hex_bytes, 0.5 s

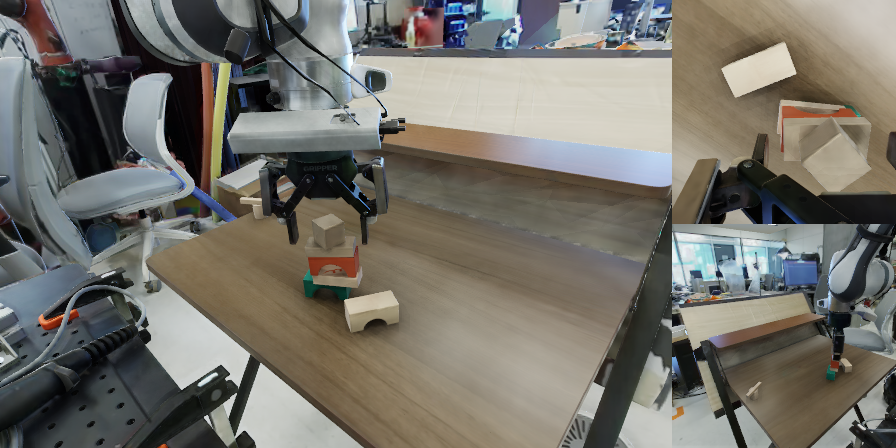R -29 245 437, 0 100 0, -99 0 15, 87. Camera 334, -4 45 89, 100 9 0

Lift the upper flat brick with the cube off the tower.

7F2804807800800800C94
